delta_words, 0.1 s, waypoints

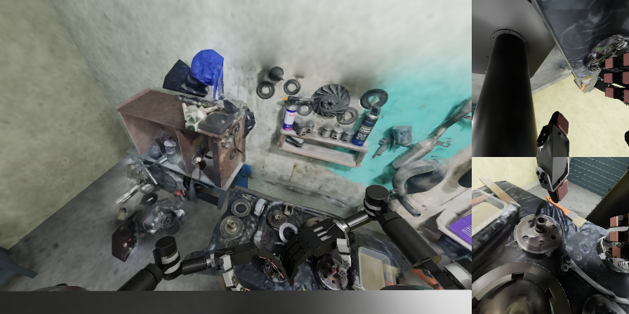R 334 827 205, -25 8 -96, -59 77 22, 114, tips -36 85 166, 54 207 224, 51 234 200, 52 252 167. L 64 818 151, 66 -42 -62, -68 -69 -26, 114, tips -31 -93 163, 43 -213 209, 37 -239 184, 35 -256 151. Base. Camera 914, 0 71 71, 100 0 0

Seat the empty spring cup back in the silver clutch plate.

R left 1 up 4 near 1 cw 1 tipleft 1 close 1t501500500i499499499r499500500 L left 4 up 11 near 3 tipaway 0 close 1t500500500i500500500m499500500r499500500 B500500500
